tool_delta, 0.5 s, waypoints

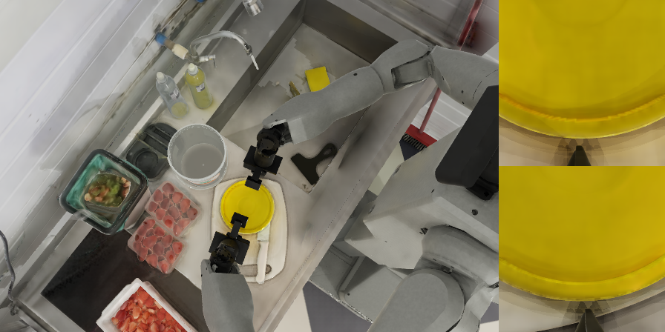R 28 1277 248, -15 91 -39, -93 0 37, 0. L -42 1281 62, 16 91 39, 93 -1 -36, 0. Camera 1499, 0 98 21, 100 0 0

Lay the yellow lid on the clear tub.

R499500508501500499500 L501500503501500500500
